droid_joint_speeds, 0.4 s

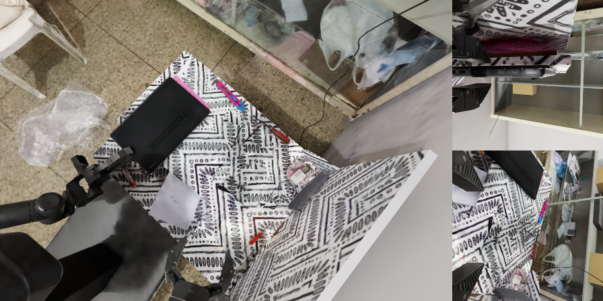R joints 69 -10 -47 -158 -33 35 27, 260 -342 214, 76 22 -61, 28 -96 -1, 108. L joints 24 14 -33 -82 96 -17 -42, 317 69 14, 93 -36 0, 0 -1 100, 35. Camera 388 -315 861, 15 11 -98, 55 -83 0

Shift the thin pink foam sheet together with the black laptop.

[0.00, 0.00, 0.00, 0.00, 0.00, 0.00, 0.00, 0.00, -0.08, -0.09, -0.20, 0.09, 0.11, -0.30, -0.04, 0.66]
